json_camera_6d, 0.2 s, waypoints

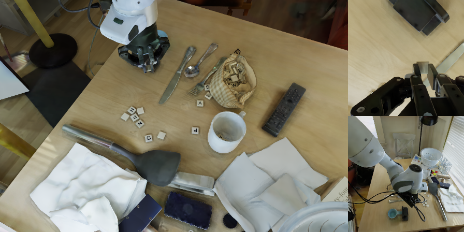R -74 -138 656, 2 46 89, 96 -24 10, 17. Camera 596, 0 -47 -88
{"arm": {"position": [-0.074, -0.138, 0.656], "rotation": [-0.262, -0.852, 0.453, 0.965, -0.244, 0.101], "gripper": 0.017}}

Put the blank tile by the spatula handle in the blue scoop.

{"arm": {"position": [-0.066, -0.190, 0.668], "rotation": [-0.329, -0.834, 0.442, 0.944, -0.294, 0.147], "gripper": 0.000}}
